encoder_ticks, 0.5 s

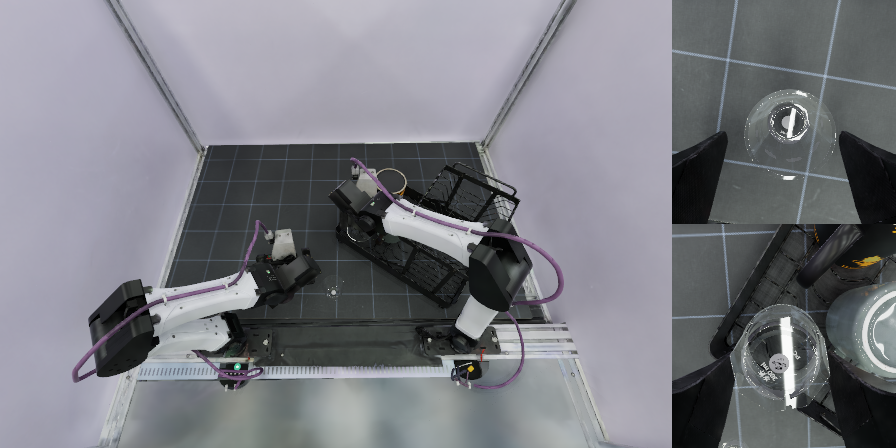R joints 48 101 78 -38 33 43, 322 -49 133, 67 -5 -74, -6 -100 2, 70. L joints -59 68 32 -33 -41 -59, 187 164 64, 70 11 -71, 15 -99 0, 89. Camera -111 15 856, 50 1 -87, -1 -100 -2
2596,3194,2931,1612,2423,2537,70,1381,2822,2410,1676,1577,1374,89

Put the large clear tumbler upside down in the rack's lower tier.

2587,3219,2864,1716,2407,2543,29,1414,2859,2359,1813,1595,1428,90
